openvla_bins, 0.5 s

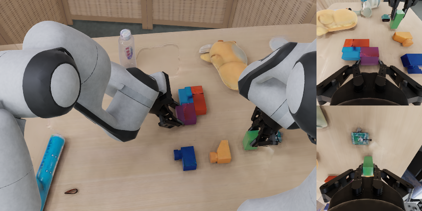R 279 92 1148, -28 55 79, 12 83 -54, 29. L 59 27 1235, 64 35 68, 11 84 -53, 52. Camera 1078, 0 -54 -84

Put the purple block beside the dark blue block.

128 128 128 128 128 128 161 128 128 128 128 128 128 36
